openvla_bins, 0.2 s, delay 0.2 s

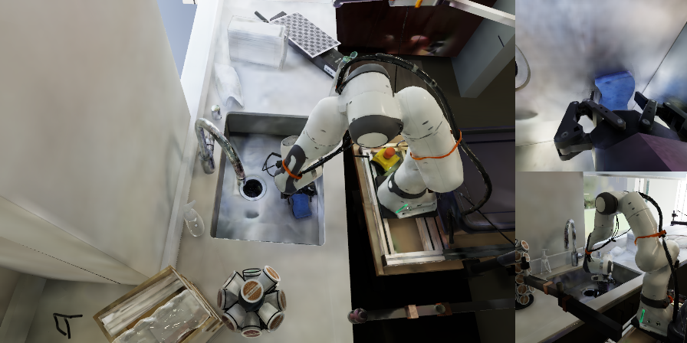R 181 130 1412, 18 70 70, 98 -12 -14, 89. Camera 1162, 0 -45 -89

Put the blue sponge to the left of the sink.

128 128 128 128 127 128 99
